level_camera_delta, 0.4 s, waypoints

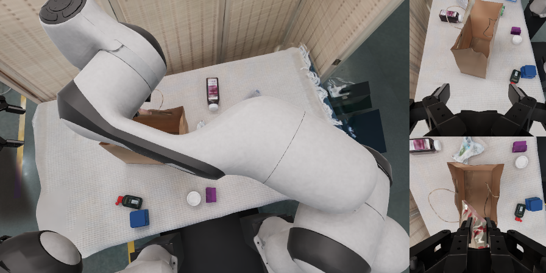R -191 563 265, 0 100 1, -2 1 -100, 18. L -487 567 211, 56 82 12, 21 0 -98, 85. Camera 1008, 0 95 31, 100 0 0

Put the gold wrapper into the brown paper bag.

R502676500499500500482 L500500500500500500500
